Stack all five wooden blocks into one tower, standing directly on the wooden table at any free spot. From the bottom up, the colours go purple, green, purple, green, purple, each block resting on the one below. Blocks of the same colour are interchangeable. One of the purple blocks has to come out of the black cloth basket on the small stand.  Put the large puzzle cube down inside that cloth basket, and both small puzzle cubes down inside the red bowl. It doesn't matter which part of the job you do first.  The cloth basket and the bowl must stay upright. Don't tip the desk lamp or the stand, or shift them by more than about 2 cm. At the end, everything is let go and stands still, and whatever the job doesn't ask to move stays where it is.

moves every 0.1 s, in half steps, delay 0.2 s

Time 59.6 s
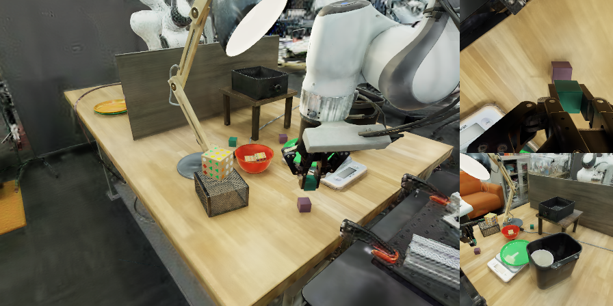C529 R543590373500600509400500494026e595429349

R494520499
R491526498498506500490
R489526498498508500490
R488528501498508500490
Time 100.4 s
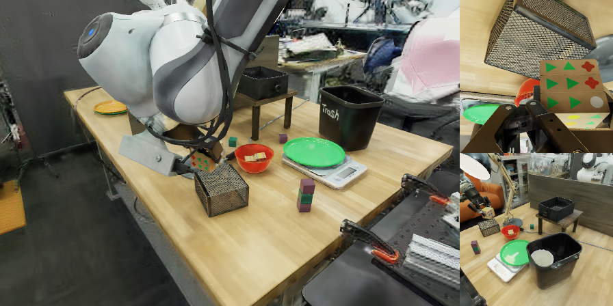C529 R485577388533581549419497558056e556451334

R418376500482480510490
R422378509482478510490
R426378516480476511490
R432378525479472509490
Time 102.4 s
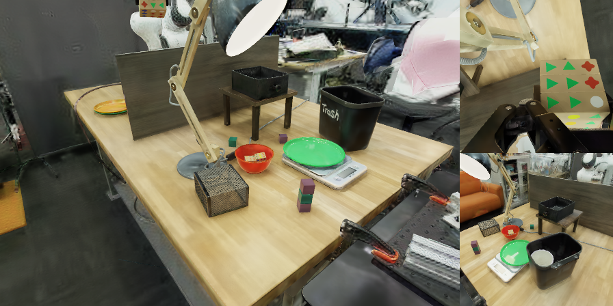C529 R457501425486596526405494469056e574439352

R515488568498454511490
R508490554498462511490
R516494564499460513490
R519498569501456512490
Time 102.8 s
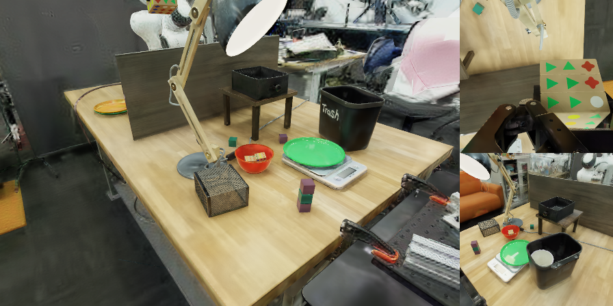C529 R461500433481596520413493451056e575439355

R513500559501464512490
R521508567503462514490
R522516571503460516490
R521520565503464514490
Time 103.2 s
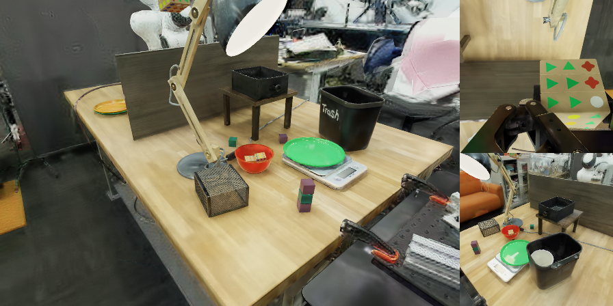C529 R466500442476596515424491436056e578439359

R530528569503464516490
R534532572505462515490
R534532570506464517490
R540536571508466517490
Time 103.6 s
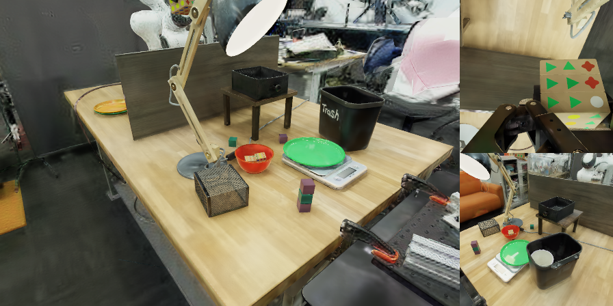C529 R472502451470595510437488423056e580440364

R542540571508466519490
R546542570508466519490
R532532552507476515490
R536534551509478514490
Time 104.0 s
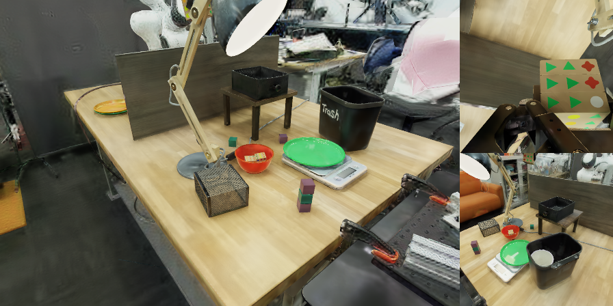C529 R479507461464593505453487413056e583441368

R536538553510478516490
R545544558512474518490
R537536549510482516490
R544542552510484516490
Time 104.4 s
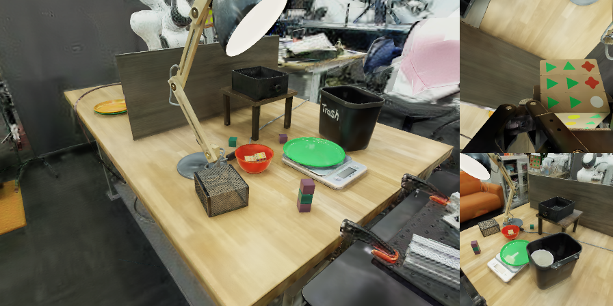C529 R485512468460592501466486407056e585442372

R546544549512484516490
R553550554514482517490
R541540544511486514490
R547544545511488514490
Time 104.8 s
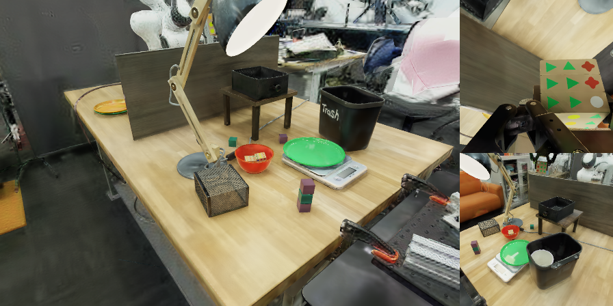C529 R493518474455590499477487404056e588443375

R549548545514488515490
R557554547514486517490
R547544539513492513490
R552548540513492512490
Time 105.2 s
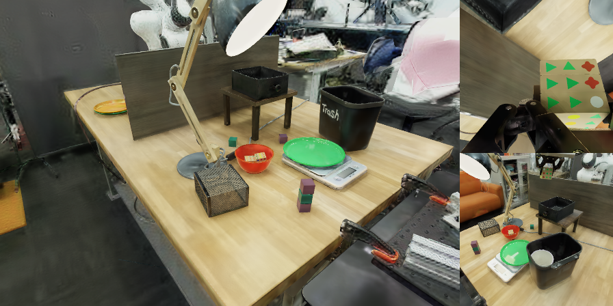C529 R500525479451587497486489402056e590444379

R551552538515492513490
R556558539515492513490
R548548532513496512490
R548546530512496510490
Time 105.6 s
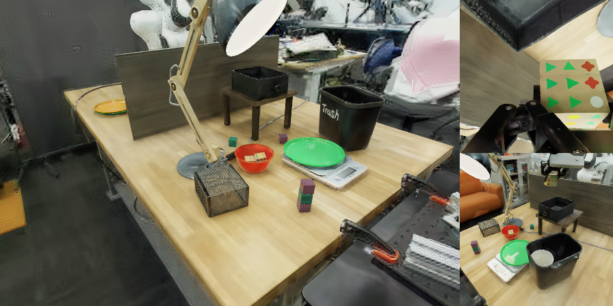C529 R507532483448585497493492401056e593445381

R541540526512498510490
R536538523512498510490
R535536521510500508490
R529528520510502506490
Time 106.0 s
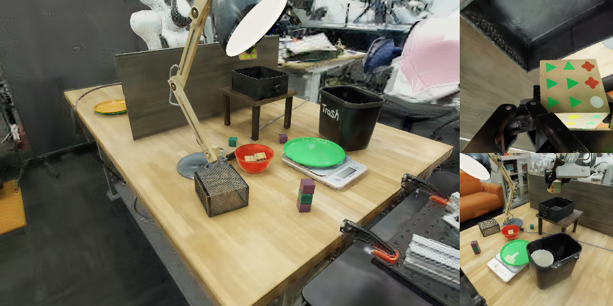C529 R514538486445583496498494400056e595447384

R525526519510504506490
R520522518510504506490
R520522516509504504490
R520522518509504504490
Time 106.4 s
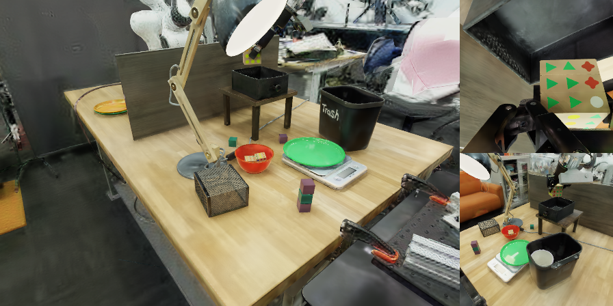C529 R517542486444582496500496400056e597447385

R522522518509504504490
R520522518509504504490
R518518517509506504490
R516514515507506505490
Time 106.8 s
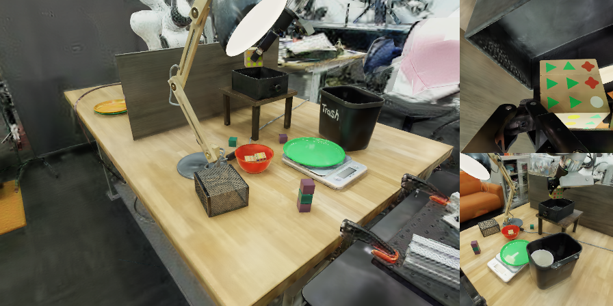C529 R518544487443582496501496400056e597448386

R514510515507506505490
R512508516507506503490
R512508516507506503490
R511508514507506503490
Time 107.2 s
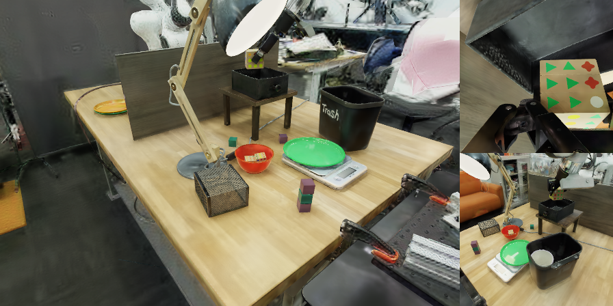C529 R519545487443582496502497400056e597448386

R511508512507504503490
R510506506
R505502503
hold
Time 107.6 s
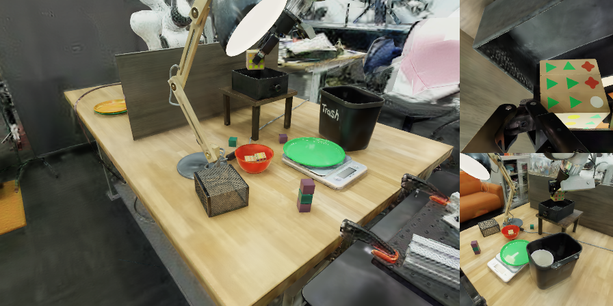C529 R520547489442581499500499400056e598448386

R498494498
R500494498
R500496498
R502496498
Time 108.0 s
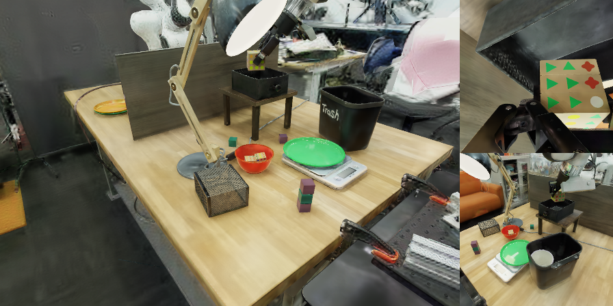C529 R520547489442581500499500400056e598448386

R502496500
R502496498
R502496498
hold
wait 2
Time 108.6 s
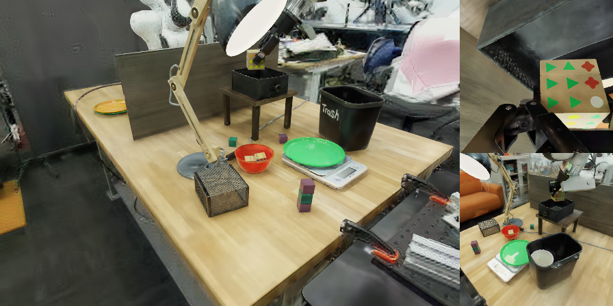C529 R520546489441581501499500400056e598448386

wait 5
R502506500
R502512502
R502516502
R503520503
